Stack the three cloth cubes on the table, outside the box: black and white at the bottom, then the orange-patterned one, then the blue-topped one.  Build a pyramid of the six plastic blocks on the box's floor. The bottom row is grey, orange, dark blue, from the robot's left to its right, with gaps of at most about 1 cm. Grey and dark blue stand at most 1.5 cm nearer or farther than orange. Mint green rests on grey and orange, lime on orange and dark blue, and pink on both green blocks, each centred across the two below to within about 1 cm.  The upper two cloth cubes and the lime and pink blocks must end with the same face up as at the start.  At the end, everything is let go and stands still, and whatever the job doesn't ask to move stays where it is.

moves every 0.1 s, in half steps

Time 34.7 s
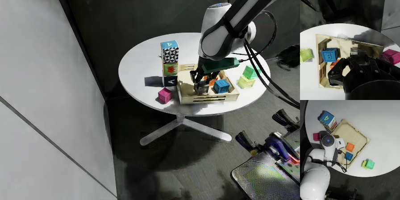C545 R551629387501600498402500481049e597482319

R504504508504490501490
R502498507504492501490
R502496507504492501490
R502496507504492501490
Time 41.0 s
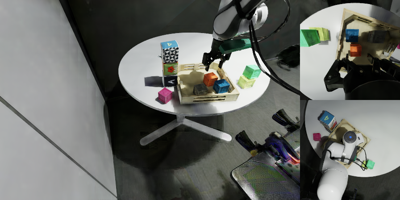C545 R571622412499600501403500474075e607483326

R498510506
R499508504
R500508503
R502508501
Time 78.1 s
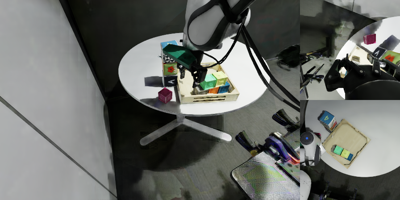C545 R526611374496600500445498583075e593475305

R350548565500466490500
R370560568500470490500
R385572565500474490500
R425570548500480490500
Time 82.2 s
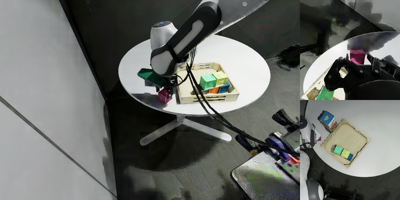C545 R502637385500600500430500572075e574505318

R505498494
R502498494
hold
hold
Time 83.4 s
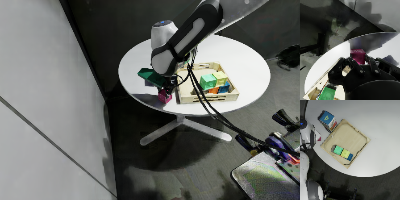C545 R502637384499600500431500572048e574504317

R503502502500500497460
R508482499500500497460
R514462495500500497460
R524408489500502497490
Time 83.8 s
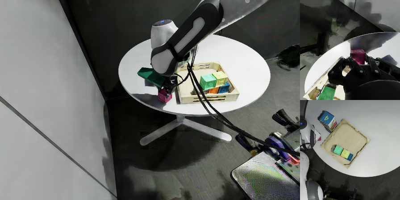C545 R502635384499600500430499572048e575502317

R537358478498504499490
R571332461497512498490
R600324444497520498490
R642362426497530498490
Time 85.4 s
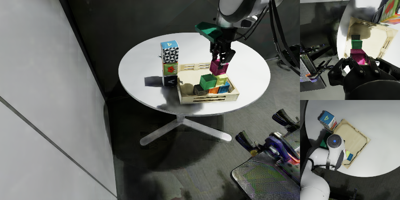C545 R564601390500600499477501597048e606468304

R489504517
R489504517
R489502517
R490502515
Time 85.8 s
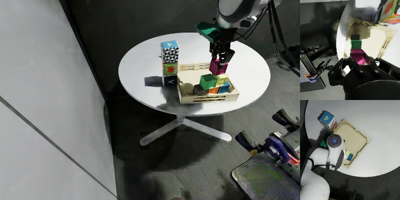C545 R563602391500600500477500597048e606468304

R493502512
R494502508
R498502503
hold
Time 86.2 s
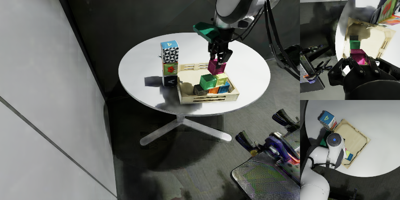C545 R562602393500600500477500597048e605469305

hold
hold
hold
hold
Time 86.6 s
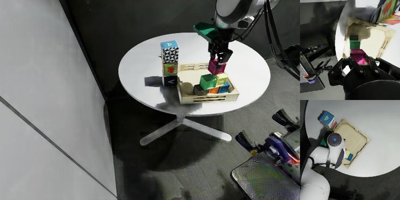C545 R562602393500600500477500597048e605469306

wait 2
R500510497
R500522497
R500534497
R502544497
R504542498
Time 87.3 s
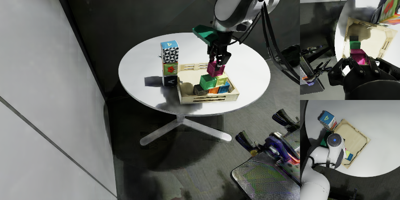C545 R562606393500600500478500597048e604470307

R505536497
R504522498
R504508498
hold
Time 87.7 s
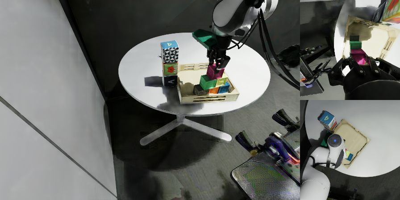C545 R562609393500600500478500598048e602472308

hold
hold
hold
hold
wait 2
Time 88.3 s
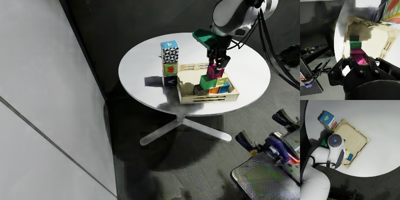C545 R562609393500600500477500597048e602472308

hold
hold
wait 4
R500498497500500500526
R500498497500500500526
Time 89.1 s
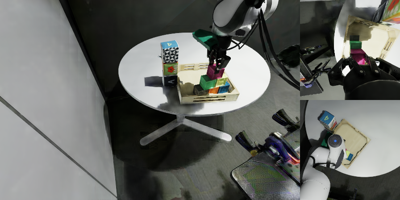C545 R562609393500600500477500597051e602472308

R500496497498500499526
R500496497500500500520
R500480497500500500511
R501464498
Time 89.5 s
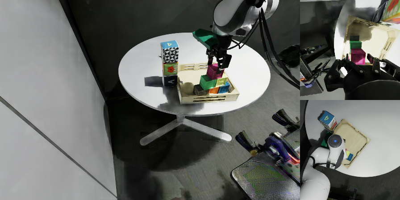C545 R562608393499600501477499597075e603471307

R502418494498500499514
R507378491497500498514
R517358478498500496514
R523354470498502496506
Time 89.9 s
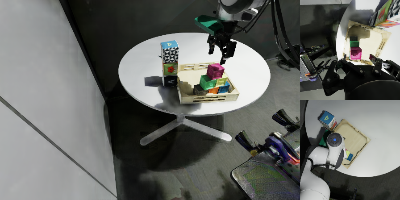C545 R562593392497600500476499597089e609466302

R527390465499502494500
R530428462498504493500
R526468470499504492500
R520492480499504492500
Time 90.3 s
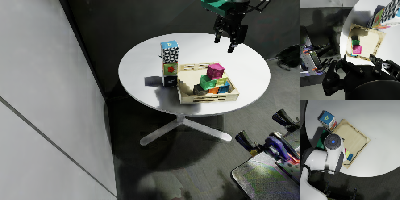C545 R564581388496600500476499597089e617461294

R515502491499504492500
R512504497499504492500
R512502501499504492500
R510500503501504493500
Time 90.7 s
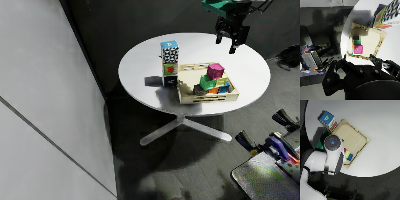C545 R565581387497600500476499597089e618461294

R508500503501502493500
R505498504
hold
R499498504
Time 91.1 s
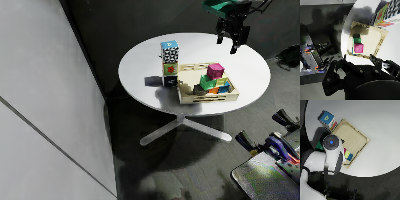C545 R566581386500600500477500597089e618461294

R498498506
R498498506
R499500504
R498502503
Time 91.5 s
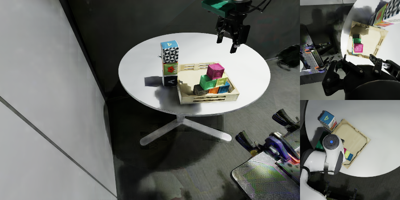C545 R566581387500600500477500597089e618461294

R499504502
R499504502
R499504502
hold
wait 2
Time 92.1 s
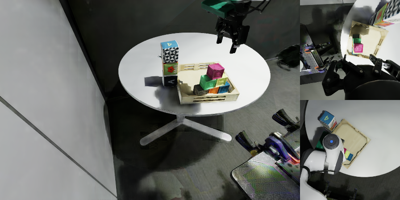C545 R566581387500600500477500597089e617461294

hold
hold
hold
hold
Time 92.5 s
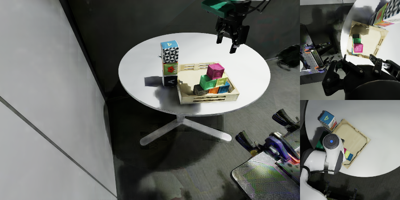C545 R566581387500600500477500597089e617461294

hold
hold
hold
hold
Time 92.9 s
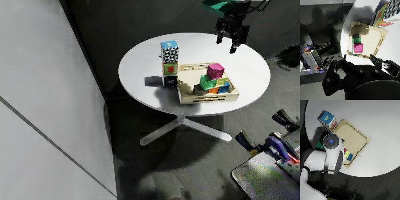C545 R566581387500600500477500597089e617461294

hold
hold
hold
hold
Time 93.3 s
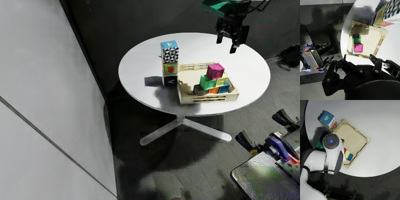C545 R566581387500600500477500597089e617461294

done
